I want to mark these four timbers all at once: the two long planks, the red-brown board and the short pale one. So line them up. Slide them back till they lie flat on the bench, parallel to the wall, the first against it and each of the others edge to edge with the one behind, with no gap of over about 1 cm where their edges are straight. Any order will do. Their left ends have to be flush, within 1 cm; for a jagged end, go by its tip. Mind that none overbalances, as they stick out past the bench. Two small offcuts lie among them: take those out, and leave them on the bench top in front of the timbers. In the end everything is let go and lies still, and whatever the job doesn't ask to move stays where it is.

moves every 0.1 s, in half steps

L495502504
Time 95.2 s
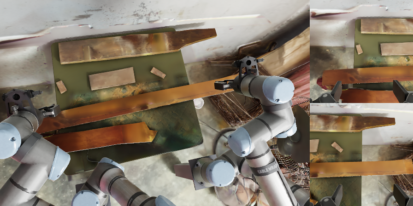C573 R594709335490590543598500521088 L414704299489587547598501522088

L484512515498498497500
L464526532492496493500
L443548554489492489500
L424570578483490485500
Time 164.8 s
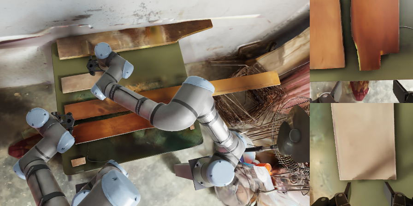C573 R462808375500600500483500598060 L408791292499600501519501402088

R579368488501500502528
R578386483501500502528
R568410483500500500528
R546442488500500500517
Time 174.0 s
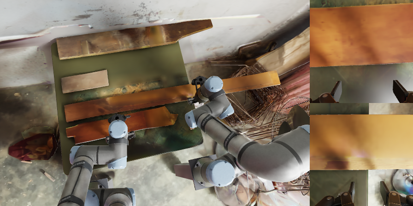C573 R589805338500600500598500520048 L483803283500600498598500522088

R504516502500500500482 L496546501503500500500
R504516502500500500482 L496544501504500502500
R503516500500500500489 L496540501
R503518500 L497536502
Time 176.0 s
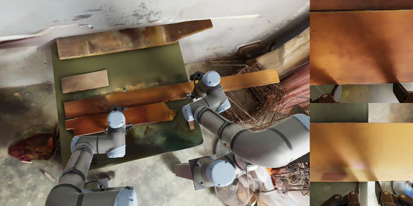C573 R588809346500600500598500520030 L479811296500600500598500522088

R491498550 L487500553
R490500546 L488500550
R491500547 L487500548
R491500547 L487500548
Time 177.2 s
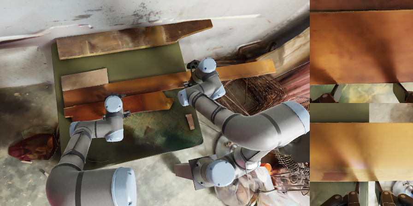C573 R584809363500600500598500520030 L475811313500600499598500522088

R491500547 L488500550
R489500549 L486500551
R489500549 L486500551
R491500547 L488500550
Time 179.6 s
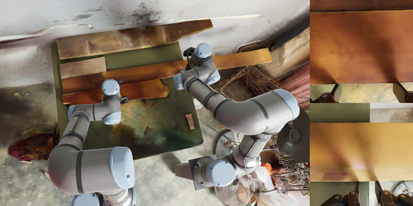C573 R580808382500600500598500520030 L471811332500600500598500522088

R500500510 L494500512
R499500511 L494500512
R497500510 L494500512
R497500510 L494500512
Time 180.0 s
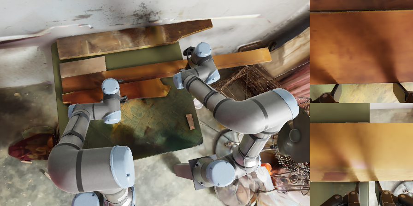C573 R580808383500600500598500520030 L471811333500600500598500522088

R499500508 L496500511
R500500507 L496500511
R499500506 L496500508
R501500504 L496500505
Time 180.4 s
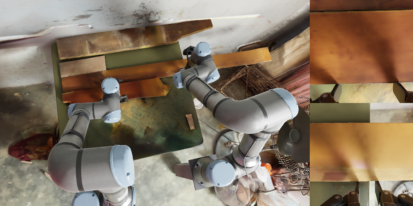C573 R580808384500600500598500520030 L471811334500600500598500522088

L496500505
L498500504
L498500504
L497500502
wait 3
R500500503 L498500507
R498500507 L496500511
R497500510 L495500514
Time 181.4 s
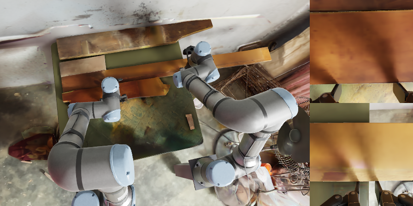C573 R580808384500600500598500520030 L471811335500600500598500522088

R497500512 L497500515
R497500510 L498500514
R497500510 L497500512
R498500507 L497500510
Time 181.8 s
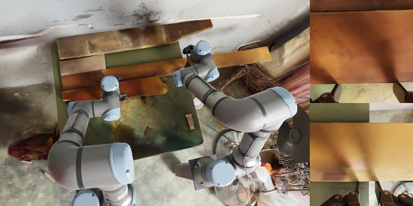C573 R580808386500600500598500520030 L470811336500600500598500522088

R498500504 L498500507
R502460486 L502462486
R507422467 L507422467
R513388437500500500540 L514388436
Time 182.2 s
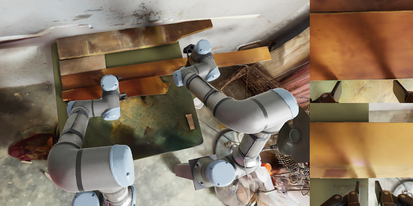C573 R580805385500600500598500520030 L470807335500600500598500522088

R517368411500500500540 L519370410
R520360391500498500540 L524360391
R517392411500498500540 L520394411
R518390405500500500540 L521392406
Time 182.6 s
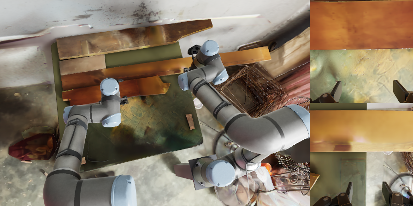C573 R582789374500600500598500520062 L472792325500600500598500522088

R514414423500500500532 L517416424
R511428436500500500519 L514430436
R508452454500500500518 L510454454
R504472472500500500512 L505472471
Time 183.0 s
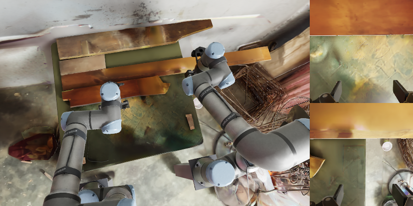C573 R584780366500600500598500520086 L474783317500600500598500522088

R502484483 L504486482
R500492490 L503494490
R501496494 L502498493
R499498496 L502500496
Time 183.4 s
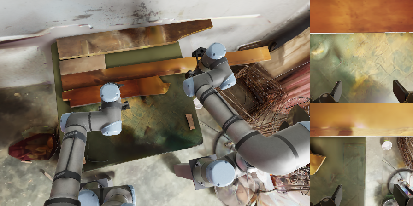C573 R584779365500600500598500520088 L474781316500600500598500522088

hold
hold
hold
hold
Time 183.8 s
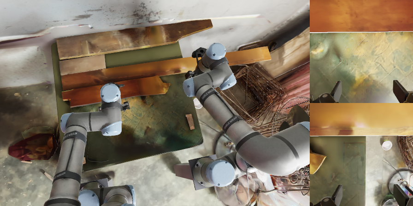C573 R584779364500600500598500520088 L474781315500600500598500522088

hold
hold
hold
hold
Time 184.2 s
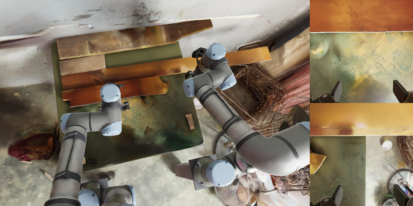C573 R584779364500600500598500520088 L474782315500600500598501522088

hold
hold
hold
hold
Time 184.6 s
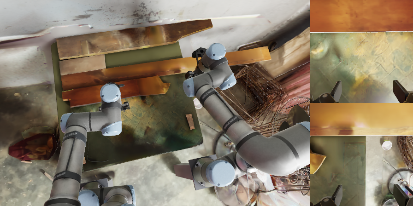C573 R584779364500600500598500520088 L474782315500600500598501522088

hold
hold
hold
hold
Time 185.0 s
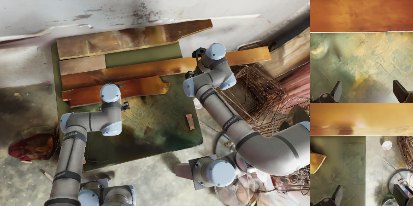C573 R584779364500600500598500520088 L474782315500600500598501522088

done
